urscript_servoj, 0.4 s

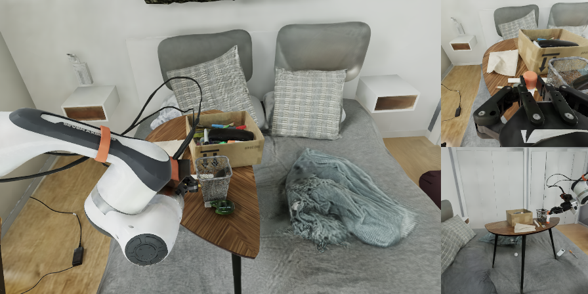R joints -55 34 29 -105 61 113 51, 652 -110 104, 44 83 -33, 89 -46 2, 26. Camera 462 -728 652, 38 72 -58, 88 -47 0
servoj([-0.9646, 0.5967, 0.5091, -1.8407, 1.0624, 1.9734, 0.8924])
rq_move(181)

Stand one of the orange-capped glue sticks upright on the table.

servoj([-0.9648, 0.5768, 0.4989, -1.8827, 1.0683, 2.0149, 0.9023])
rq_move(128)
